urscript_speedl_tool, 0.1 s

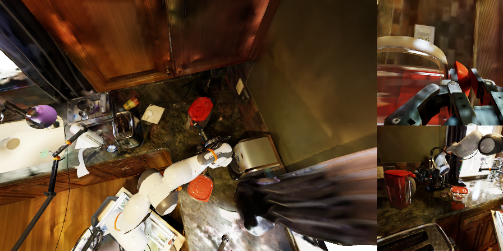R 35 1073 499, -62 -9 78, -6 -99 -16, 21. Camera 1324, 0 91 41, 100 0 0

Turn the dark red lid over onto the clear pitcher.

speedl(in_tool([0.000, 0.000, 0.000, 0.00, 0.00, 0.00]), a=5)
rq_move(102)
